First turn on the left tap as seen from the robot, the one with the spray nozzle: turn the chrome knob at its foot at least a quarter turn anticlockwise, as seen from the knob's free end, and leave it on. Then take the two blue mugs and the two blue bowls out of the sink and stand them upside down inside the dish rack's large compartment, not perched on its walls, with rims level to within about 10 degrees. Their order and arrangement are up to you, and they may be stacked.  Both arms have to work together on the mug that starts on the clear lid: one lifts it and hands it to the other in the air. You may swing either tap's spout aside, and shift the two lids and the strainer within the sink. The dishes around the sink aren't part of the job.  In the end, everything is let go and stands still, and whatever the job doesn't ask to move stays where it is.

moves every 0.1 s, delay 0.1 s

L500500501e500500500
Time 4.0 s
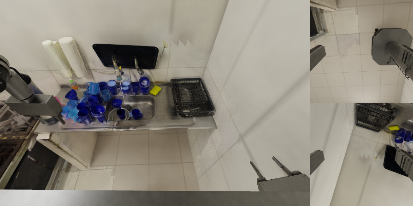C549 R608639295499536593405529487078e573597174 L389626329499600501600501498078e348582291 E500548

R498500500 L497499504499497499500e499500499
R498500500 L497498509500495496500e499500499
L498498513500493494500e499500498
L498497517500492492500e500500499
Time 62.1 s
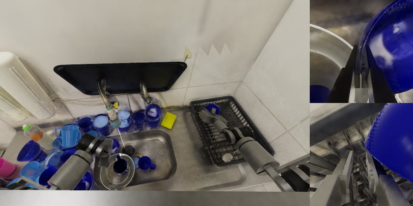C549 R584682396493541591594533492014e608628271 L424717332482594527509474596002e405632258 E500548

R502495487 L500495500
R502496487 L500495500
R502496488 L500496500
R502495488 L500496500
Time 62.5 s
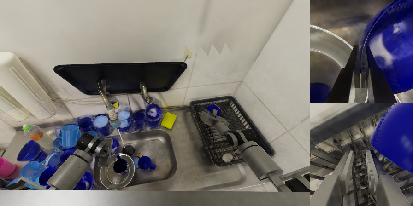C549 R584680391493541591594534493014e609630265 L424715332482594527509474596002e405632258 E500548

R502495487 L500495500
R502495487 L500495500
R502495488 L500495500
R501495488 L500496499
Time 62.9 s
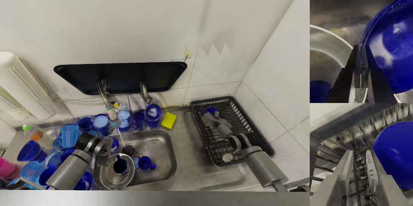C549 R585678386493541591594534493014e611632259 L424713332482594527509474596002e405632258 E500548

R501497492 L500497500
R501499497 L500497500
R501498500 L500496500
R501485495 L500484500
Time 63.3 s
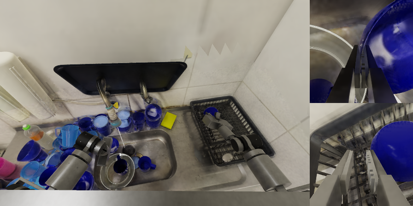C549 R585677384493541591594533492014e611633256 L424712332482594527509474596002e404632257 E500548

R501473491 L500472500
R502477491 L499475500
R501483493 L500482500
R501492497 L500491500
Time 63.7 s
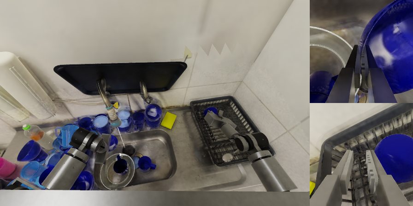C549 R585668381493541591594534493014e613634252 L424703332482594527509474596002e404632257 E500548

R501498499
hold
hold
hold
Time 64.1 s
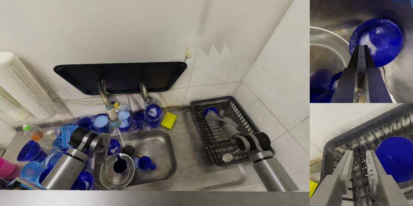C549 R585667380493541591594533493014e613634252 L424702332482594528509474596000e403632257 E500548

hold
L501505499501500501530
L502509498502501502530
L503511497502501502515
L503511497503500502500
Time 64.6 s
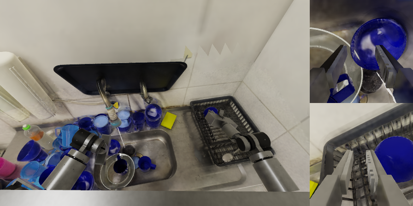C549 R585667380493541591594533493014e613634252 L424704331480594529510472596031e404632256 E500548

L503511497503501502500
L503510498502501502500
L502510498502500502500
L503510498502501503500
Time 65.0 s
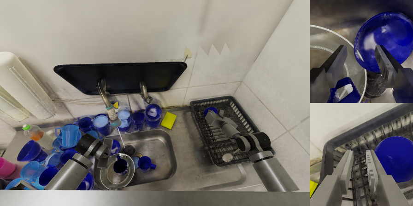C549 R585667380493541591594533493014e613634252 L425709330478592533511469594031e405633254 E500548

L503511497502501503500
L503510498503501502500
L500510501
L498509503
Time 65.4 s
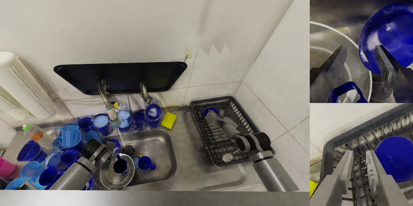C549 R585667380493541591594533493014e613634252 L426714329475590536514466593031e407633253 E500548

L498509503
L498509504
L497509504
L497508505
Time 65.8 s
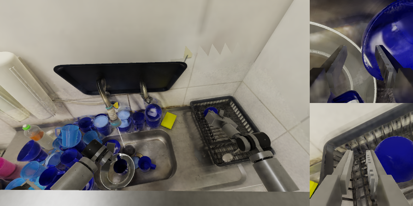C549 R585667380493541591594533493014e613634252 L425718330475590536514466593031e407632254 E500548

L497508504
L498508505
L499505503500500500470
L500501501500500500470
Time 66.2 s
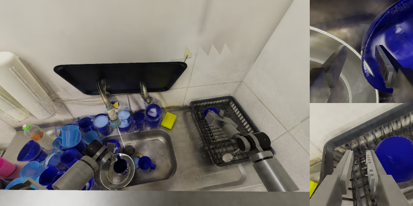C549 R585667380493541591594533493014e613634252 L424721332475590536514466593021e407632256 E500548

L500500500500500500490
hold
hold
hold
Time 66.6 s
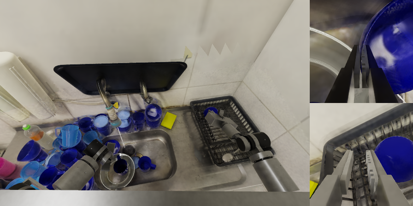C549 R585667380493541591594533493014e613634252 L424722332475590536514466593002e407632256 E500548

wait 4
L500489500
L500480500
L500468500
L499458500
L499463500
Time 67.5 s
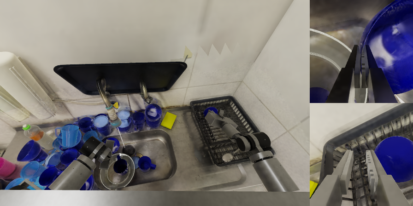C549 R585667380493541591594533493014e613634252 L425711332475590537514466593002e406632254 E500548

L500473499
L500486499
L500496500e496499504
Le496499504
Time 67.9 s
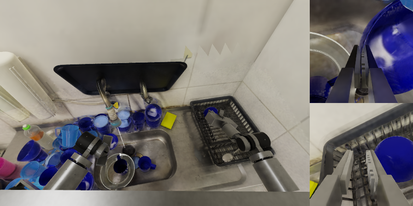C549 R585667380493541591594533493014e613634252 L425701333475590537514466593002e405633254 E500548

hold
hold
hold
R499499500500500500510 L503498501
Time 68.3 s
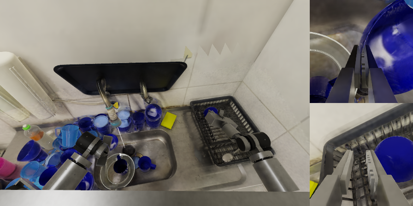C549 R585667380493541591594533492014e613634252 L425701332475590537514466593002e404633254 E500548

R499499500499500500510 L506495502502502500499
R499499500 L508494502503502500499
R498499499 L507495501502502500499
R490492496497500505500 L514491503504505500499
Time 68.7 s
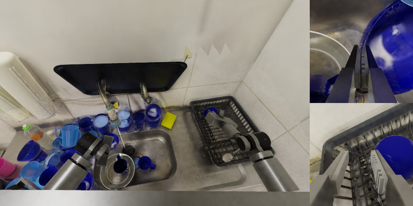C549 R585667380493542591594533492024e613634252 L426700333475589539516464592002e404633254 E500548

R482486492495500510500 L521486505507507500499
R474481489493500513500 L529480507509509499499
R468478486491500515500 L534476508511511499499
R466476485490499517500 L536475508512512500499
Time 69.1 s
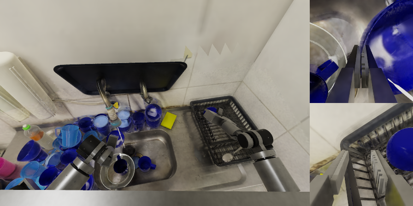C549 R577660377487547587588546489024e610634252 L436693335481584551526454585002e405633252 E500548

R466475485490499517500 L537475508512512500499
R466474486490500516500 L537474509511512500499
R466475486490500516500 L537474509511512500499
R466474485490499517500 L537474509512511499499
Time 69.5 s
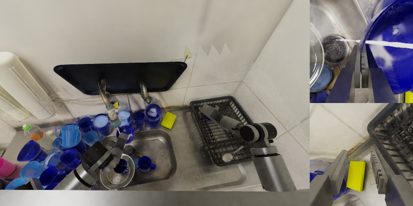C549 R563651370473555579574564481024e604634255 L452683338492574567540441570002e407633250 E500548

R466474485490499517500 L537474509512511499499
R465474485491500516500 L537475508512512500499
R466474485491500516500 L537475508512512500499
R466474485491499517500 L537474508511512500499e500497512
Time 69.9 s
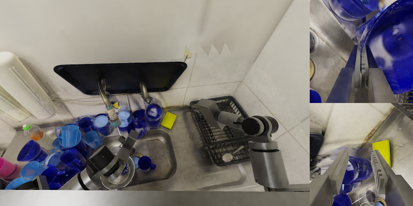C549 R549640364459557572556577471024e596632259 L468672342506560579549429550002e408632251 E500548

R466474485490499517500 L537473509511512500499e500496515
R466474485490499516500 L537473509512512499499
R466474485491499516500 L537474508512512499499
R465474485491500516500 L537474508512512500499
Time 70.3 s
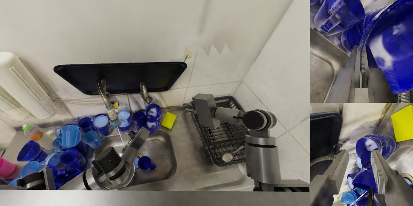C549 R534630358445554563536584459024e587630263 L484661345521546586556422528002e409630256 E500548

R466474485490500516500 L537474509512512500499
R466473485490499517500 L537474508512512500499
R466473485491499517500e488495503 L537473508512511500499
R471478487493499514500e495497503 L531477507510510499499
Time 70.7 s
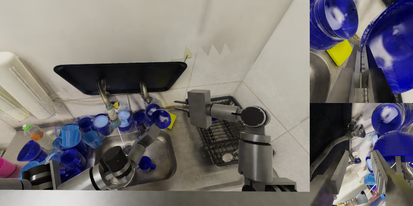C549 R520618353432547556514584447024e578627264 L500650349537530588558419504002e412628261 E500548

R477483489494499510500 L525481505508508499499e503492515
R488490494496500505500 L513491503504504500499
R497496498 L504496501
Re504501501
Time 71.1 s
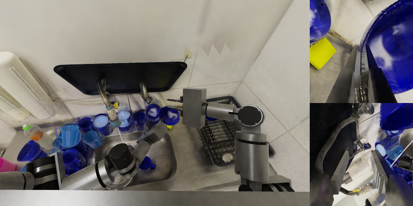C549 R512613349426541553504581442024e575626264 L508644350545522587557419491002e413626266 E500548

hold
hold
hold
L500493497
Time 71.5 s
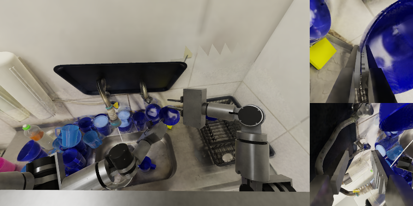C549 R512613349426542553504581441024e576626265 L508644350545522586558419491002e413626266 E500548

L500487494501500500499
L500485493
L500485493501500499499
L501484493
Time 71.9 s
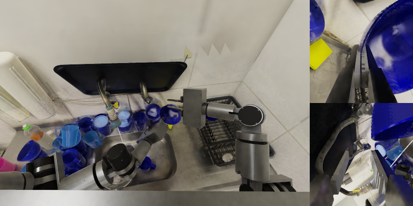C549 R512613349426542553504581441024e576626265 L509638348546521587557418489002e413626266 E500548

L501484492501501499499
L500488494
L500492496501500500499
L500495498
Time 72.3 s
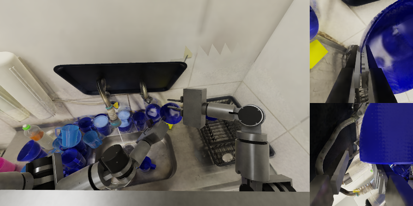C549 R512613349426542553504581441024e576626265 L509633345547519586556418488002e412626265 E500548

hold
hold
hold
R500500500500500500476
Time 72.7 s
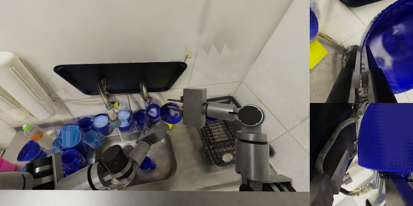C549 R512613349426542553504581441024e576626265 L509632345546519587556418488002e412626265 E500548

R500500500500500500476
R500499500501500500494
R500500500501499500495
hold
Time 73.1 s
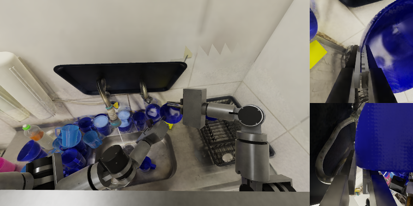C549 R512613349426541553503581441006e576626265 L509632345546519587556418488002e412626265 E500548

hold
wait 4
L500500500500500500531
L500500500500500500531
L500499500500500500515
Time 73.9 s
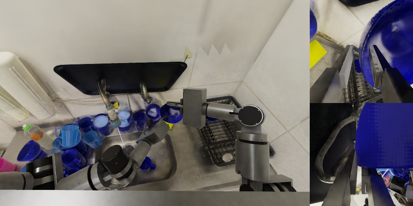C549 R512613349425541552504582442004e576626265 L509632345547519586556418487025e412626265 E500548

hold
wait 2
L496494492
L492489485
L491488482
